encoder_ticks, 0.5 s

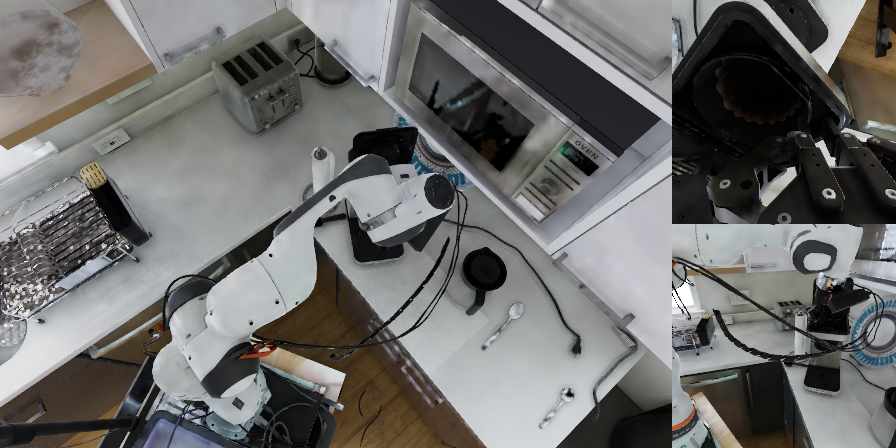R joints -17 1 -17 -96 24 95 -113, 526 -232 555, 21 33 -92, -96 27 -12, 19. Camera 59 -294 1513, 38 15 -91, 36 -93 0
1850,2059,1853,961,2323,3134,761,19

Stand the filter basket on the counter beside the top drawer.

1858,2050,1869,890,2325,3205,758,20
